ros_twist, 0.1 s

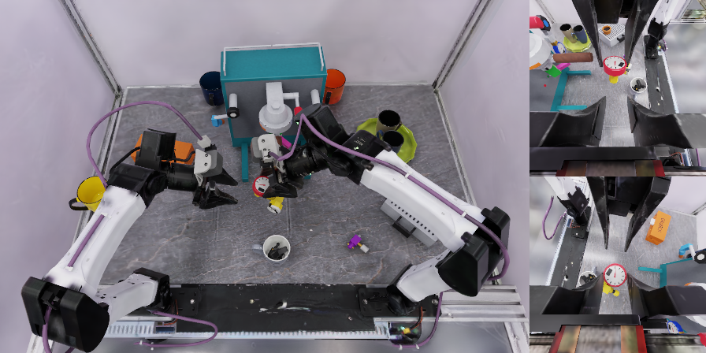R 207 30 261, -7 85 -52, 98 15 12, 45. L 203 104 240, 5 -94 -34, -100 -4 -2, 40. Camera -162 11 952, 49 3 -87, 1 -100 -2

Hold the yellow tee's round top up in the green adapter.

right_twist: {linear: {x: 0.001, y: 0.021, z: 0.034}, angular: {x: 0.02, y: -0.12, z: 0.53}}
right_gripper: {position: 0.000}
left_twist: {linear: {x: 0.000, y: 0.000, z: 0.000}, angular: {x: 0.00, y: 0.00, z: 0.00}}
left_gripper: {position: 0.041}
